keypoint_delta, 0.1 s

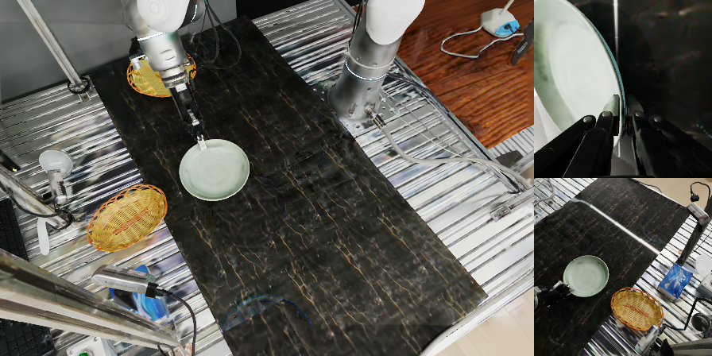R -166 869 549, 28 80 -53, -37 60 71, 4. Camera 894, 3 89 46, 100 -3 0

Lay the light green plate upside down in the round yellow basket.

R500490501498503503502497497
